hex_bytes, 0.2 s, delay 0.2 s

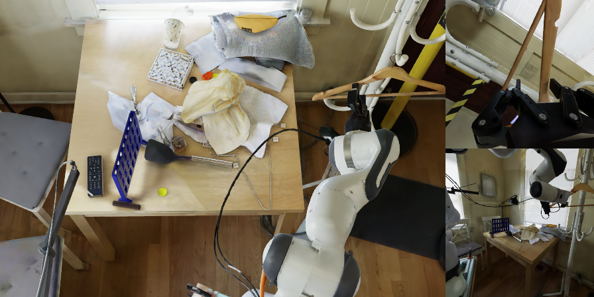R 427 1368 885, 14 7 99, -51 -85 13, 61. Camera 1835, 0 89 45, 100 0 0

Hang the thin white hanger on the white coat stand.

9497C07A183693272C500
